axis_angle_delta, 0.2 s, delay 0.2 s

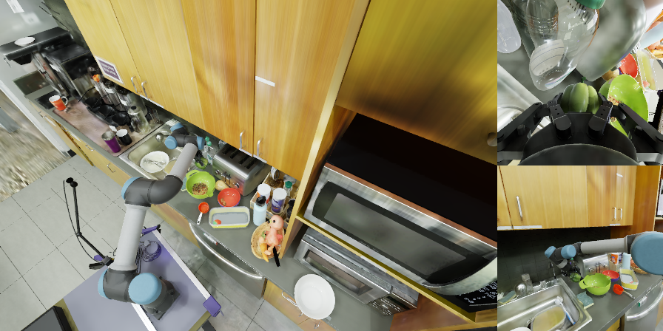R 723 359 95, 3 -59 -81, -69 -60 41, 70. Camera 80 -481 1316, 51 36 -78, 58 -81 0

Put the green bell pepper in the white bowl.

position: -0.5 0.0 2.4; rotation: 0.41 -0.91 -0.04 2.7; gripper: 3.0
